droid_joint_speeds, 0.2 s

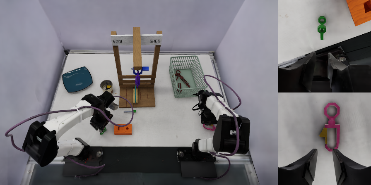R joints -6 80 43 -59 36 103, 181 -397 54, -15 -58 -80, -96 29 -3, 29. L joints -35 72 47 -66 0 -5, 120 218 83, -2 0 -100, -49 -87 1, 23. Camera -165 14 956, 51 -1 -86, 0 -100 1

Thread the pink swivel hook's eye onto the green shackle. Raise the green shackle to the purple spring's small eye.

[0.00, -0.01, 0.00, -0.01, 0.01, -0.02, 0.63, 0.00, 0.00, 0.00, 0.00, 0.00, 0.00, 0.70]
